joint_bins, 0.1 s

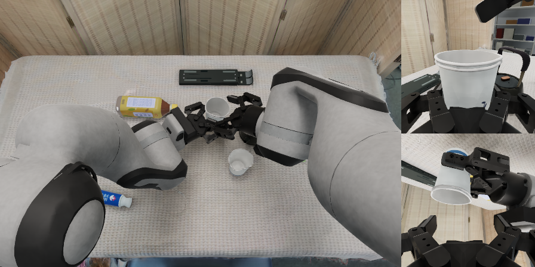R joints 42 4 -35 -142 114 141 -6, 548 -107 191, 58 63 -52, -73 69 1, 85. L joints -10 39 -11 -119 -133 120 123, 588 -115 92, 49 -86 -16, -87 -50 0, 58. Camera 197 -29 856, 39 -3 -92, -7 -100 0

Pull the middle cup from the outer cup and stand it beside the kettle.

129 130 129 130 134 130 128 254 128 128 128 128 128 128 128 172
